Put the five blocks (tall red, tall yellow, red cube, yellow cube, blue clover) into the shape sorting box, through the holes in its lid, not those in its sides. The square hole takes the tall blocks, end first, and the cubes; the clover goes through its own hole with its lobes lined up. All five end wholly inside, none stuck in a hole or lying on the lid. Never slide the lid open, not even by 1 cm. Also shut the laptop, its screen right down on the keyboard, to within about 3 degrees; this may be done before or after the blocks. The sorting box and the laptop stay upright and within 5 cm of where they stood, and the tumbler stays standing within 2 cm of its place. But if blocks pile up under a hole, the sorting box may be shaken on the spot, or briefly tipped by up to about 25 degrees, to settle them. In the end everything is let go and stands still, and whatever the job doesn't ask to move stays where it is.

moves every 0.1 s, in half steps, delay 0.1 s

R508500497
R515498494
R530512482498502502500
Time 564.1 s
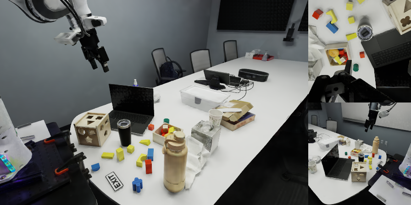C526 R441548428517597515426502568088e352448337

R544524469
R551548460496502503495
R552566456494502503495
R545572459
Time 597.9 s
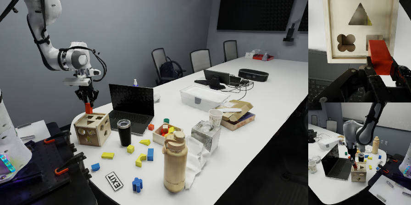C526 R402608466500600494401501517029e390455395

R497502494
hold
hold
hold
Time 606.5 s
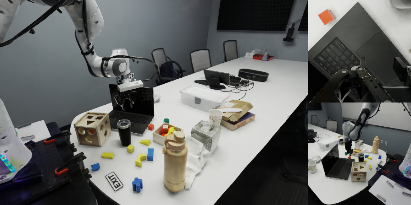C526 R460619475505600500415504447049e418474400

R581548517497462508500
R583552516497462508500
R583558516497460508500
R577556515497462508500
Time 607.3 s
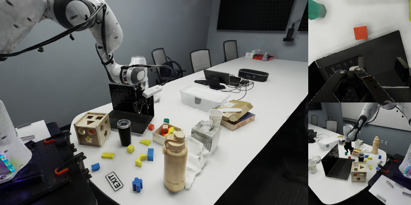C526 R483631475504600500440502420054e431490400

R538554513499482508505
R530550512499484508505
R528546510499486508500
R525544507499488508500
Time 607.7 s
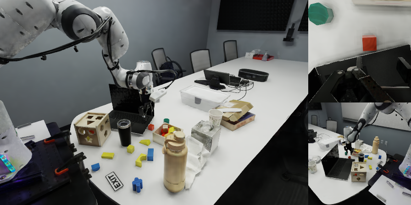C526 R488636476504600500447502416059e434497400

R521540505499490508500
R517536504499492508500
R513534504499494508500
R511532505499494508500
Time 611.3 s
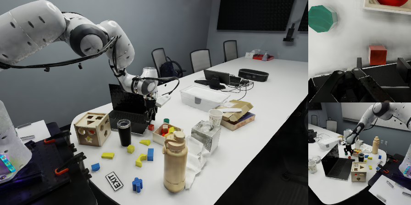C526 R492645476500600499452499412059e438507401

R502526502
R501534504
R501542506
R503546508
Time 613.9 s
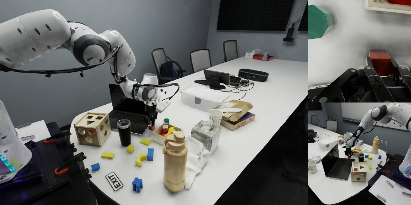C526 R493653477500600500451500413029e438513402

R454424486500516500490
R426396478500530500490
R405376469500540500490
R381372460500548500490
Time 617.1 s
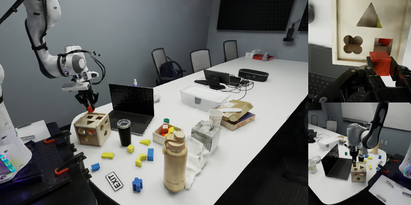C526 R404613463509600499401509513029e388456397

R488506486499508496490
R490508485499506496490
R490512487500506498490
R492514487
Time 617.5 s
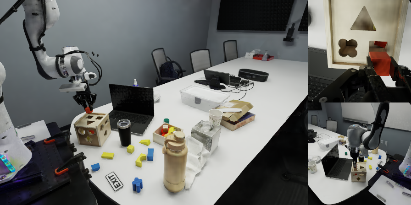C526 R401614463510600498402510515029e387456398

R496510488
R500506488
R503502490
R503498492
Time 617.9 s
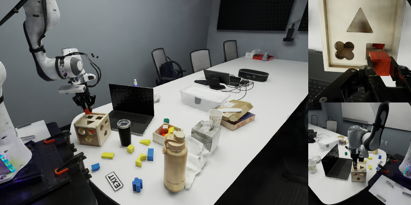C526 R401615462509600498402509515029e387457399

R503498492
R503498492
R503498492
R501498492
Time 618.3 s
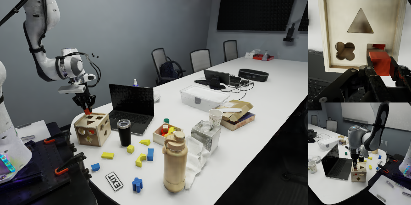C526 R401615462510600498402510516029e387457399

R499496494
R500496498
R500494500
R500494500
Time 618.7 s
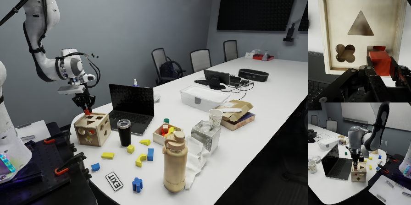C526 R401615462510599498402510516029e386457399

R500494500
R500496500
hold
hold
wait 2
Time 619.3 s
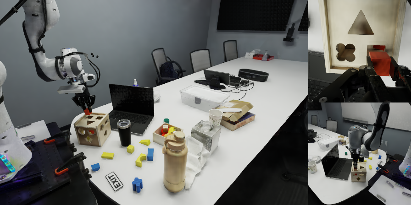C526 R401615461510599498402510516029e386457399

hold
R502504500
R502506500
R502514500
R502520502
R501526504
R501530506
R499532506
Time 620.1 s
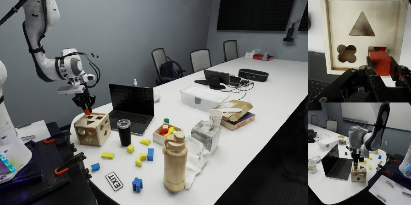C526 R401616461511599498402511516029e386457399

R501532506
R501530508
R501530510
R504528512
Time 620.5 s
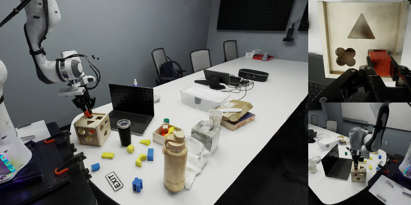C526 R401618460510599498402511516029e387458401

R504528512
R506528511
R506526511
R506524513
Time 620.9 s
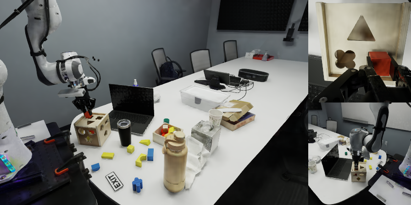C526 R401620459510599498402510516029e387459402

R504520514
R504518516
R504516516
R504516516
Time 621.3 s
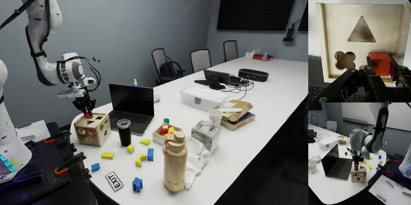C526 R401620460510599498402510516029e387459403

R504516514
R501514510
R501512504
R500506502
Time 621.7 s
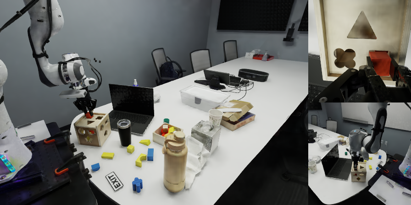C526 R402621461510599498402510516029e387460404

R500506498
R500506498
R500506498
R500502498
R500500498
R500492498
R500486498
R500484498
R498484498
R496484499
R496484499
R493484497
R494484499
R494486499
R494488499
R494488499
R495490497
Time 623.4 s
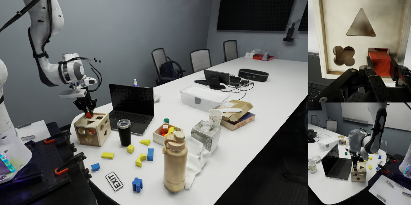C526 R401621462510599499402510516029e387461404

R497492496
R497492496
R497494496
R497496496
R497498496
R497500496
R499502496
hold
R499502496
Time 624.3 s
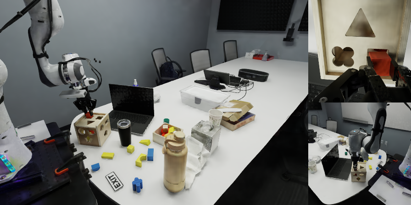C526 R401622462510599498402510516029e387461405

R501504496
R501502496
R504502497
hold
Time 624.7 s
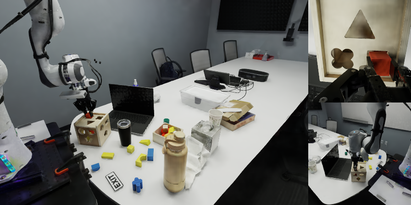C526 R401623462510599498402510516029e388461405

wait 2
R502496500
R502496500
R500496500
R500496500
R500496498
R500496498
R500496498
R500496498
R500496498
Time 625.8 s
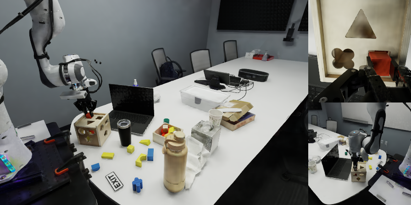C526 R402622462510599498402510516029e388462405

R500496498
R500496498
R500496498
R500496498
R499498496
R499498496
R499498496
R499500496
R499500496
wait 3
R500500500500502500514
R500500500500502500508
R500500500500500500508
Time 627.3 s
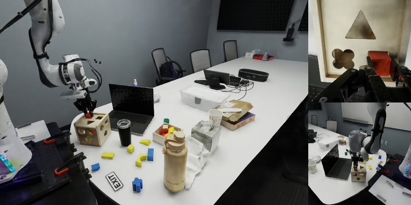C526 R402622461510599498402510517036e387461405

hold
hold
hold
hold
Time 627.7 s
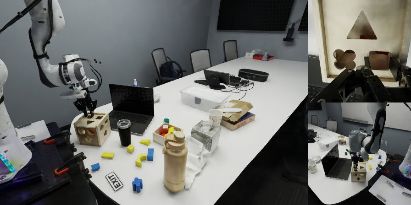C526 R402622461510599498402510517037e387461405

hold
hold
hold
hold
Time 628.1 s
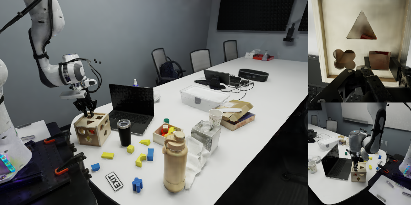C526 R402622461510599498402510517037e387461405

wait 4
R503494492
R506488483
R518478457500502500500
R531470435
R533472437502502500500
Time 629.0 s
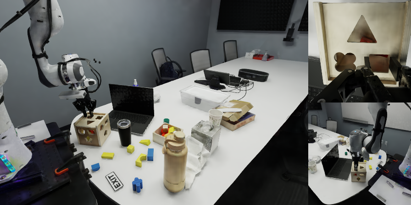C526 R403621458510599497402511518037e388459402

R540472430502504502505
R546476425503504504505
R551478418
R541484436
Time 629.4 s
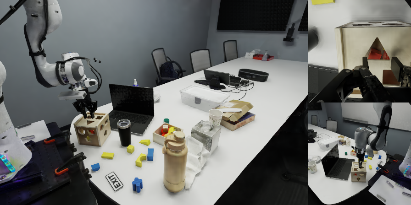C526 R408618447509600497403510520042e389456396

R543486435502502502500
R545490435502504502500
R554492428
R546494441502504502500
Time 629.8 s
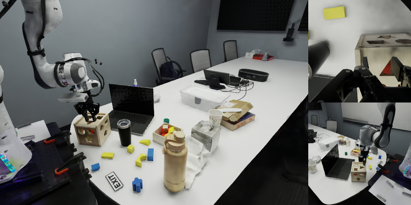C526 R414617437508600497403509523042e392454391

R550496440504504501505
R554496438504504501505
R563498428
R552498442502502502500
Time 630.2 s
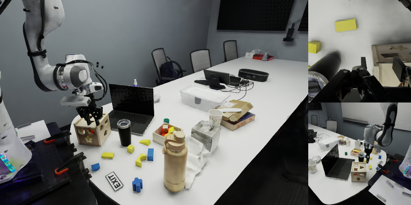C526 R421618427507600497404508525047e395453388

R554500442502502502500
R558502441502504502500
R565504434
R555502446502504502500
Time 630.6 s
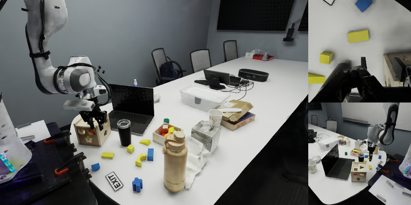C526 R429618418506600497404507528047e399453384

R557506443502504502506
R561510443502504502506
R566514436502504502505
R553514450
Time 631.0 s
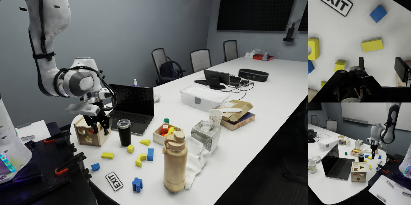C526 R437618409505600497405506531053e403453380

R555520450503502504500
R560524451503502504500
R571526443503504504500
R565524456
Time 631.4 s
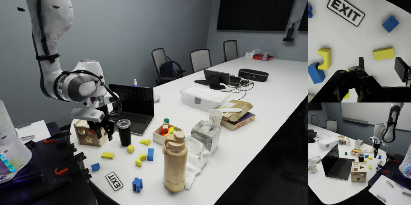C526 R444620400504600498406504533053e407454375

R568528456502504502506
R570532456502504502506
R578534449502506502500
R567532458
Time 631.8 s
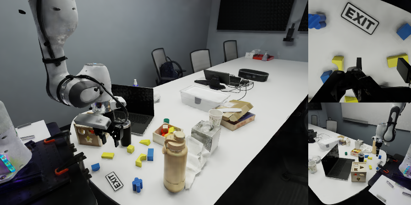C526 R452621392503600498406504535060e413456370

R568536456503504504500e561536463
R570538456503504504500e563540457
R579542446503504504500
R566538452
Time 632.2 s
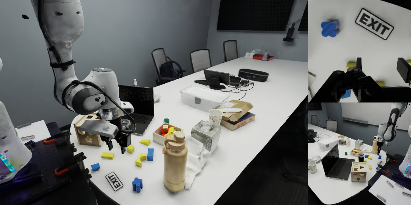C526 R461624385503600500408503538060e419459365

R566544450499502504505
R566548450499502506505
R568552450499504506500
R561548457499504506500
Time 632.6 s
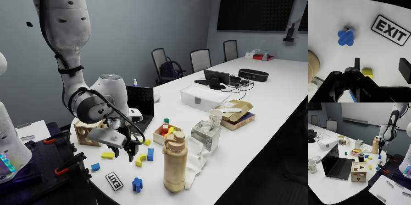C526 R469628377503600500408502540065e425463359

R553550462499502506500
R544548471
R539546476
R533544479501502504500
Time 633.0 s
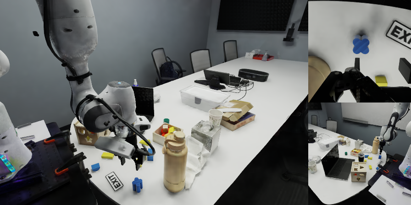C526 R475632372502600500409502541065e429468356

R530540482
R526536484
R524534486
R523534489
